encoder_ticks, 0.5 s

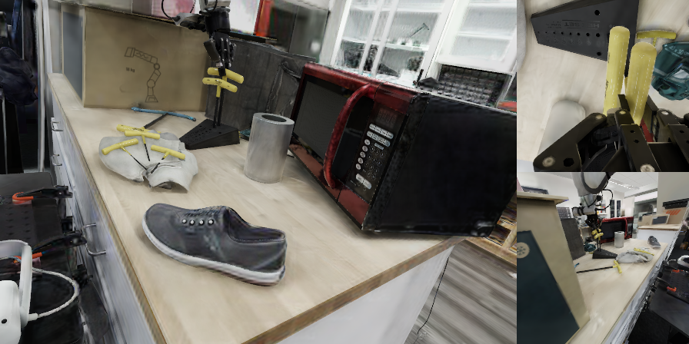R joints 20 24 4 -86 -24 108 97, 659 186 215, 14 -32 -94, 92 39 0, 21. Camera 144 -657 307, 61 70 -38, 79 -59 18
2276,2317,2088,1073,1780,3273,3150,21

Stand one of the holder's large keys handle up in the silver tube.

2272,2238,2093,1084,1790,3237,3135,0
